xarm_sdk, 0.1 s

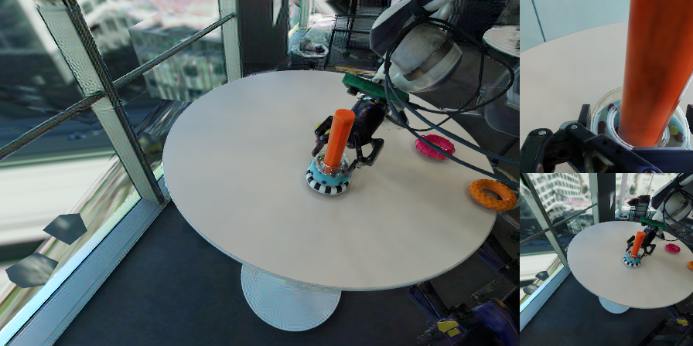R 570 170 64, -23 83 -50, 96 27 0, 88. Camera 274 510 465, 62 -33 -71, -48 -88 0
arm.set_servo_cartesian([569.8, 169.9, 64.0, -179.7, -60.1, 105.3])
arm.set_gripper_position(850)

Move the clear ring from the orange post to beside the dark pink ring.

arm.set_servo_cartesian([569.9, 169.7, 64.0, -179.8, -60.1, 105.4])
